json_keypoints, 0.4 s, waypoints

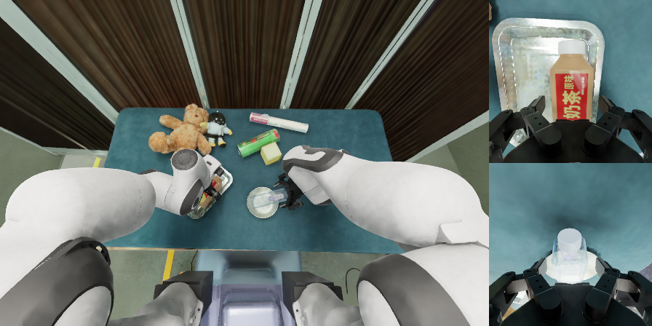R 386 -132 50, -12 49 -87, -97 -23 0, 76. L 409 166 45, 0 -1 -100, -61 -79 1, 85. Camera 198 3 858, 38 1 -92, 0 -100 -1
{"right": {"points": [399.9, -190.3, 154.3, 432.5, -120.7, 50.3, 338.9, -143.0, 50.6]}, "left": {"points": [408.8, 166.7, 165.1, 376.7, 124.4, 45.4, 440.8, 207.4, 44.9]}}

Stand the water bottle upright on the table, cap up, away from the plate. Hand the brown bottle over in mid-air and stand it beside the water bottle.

{"right": {"points": [401.2, -186.2, 144.4, 408.5, -123.0, 40.5, 366.9, -132.7, 40.4]}, "left": {"points": [410.3, 166.2, 155.1, 395.2, 145.7, 35.1, 426.3, 186.0, 35.1]}}
